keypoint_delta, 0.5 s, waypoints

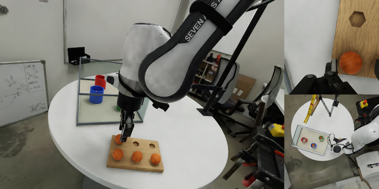R 17 338 359, 2 100 -1, 18 -1 -98, 52. Camera 397, 11 44 89, 97 -25 0

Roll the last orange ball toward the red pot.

R498528502495499497493501506
